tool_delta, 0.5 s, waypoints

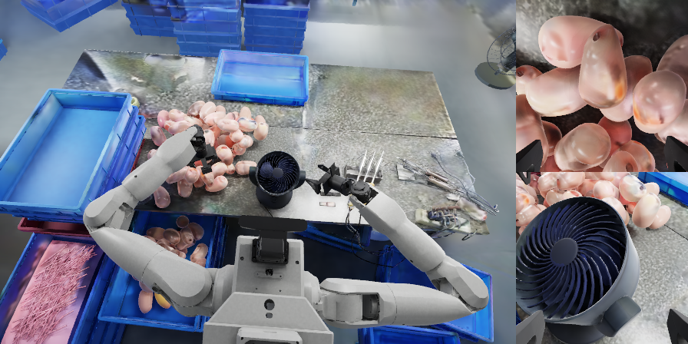R 252 992 564, -66 43 62, 68 -1 73, 83. L -224 1100 674, 0 100 1, -93 1 -36, 82. Camera 1304, 2 87 50, 100 -2 0

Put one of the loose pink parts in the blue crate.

R500500500500500500502 L506504617499499499492
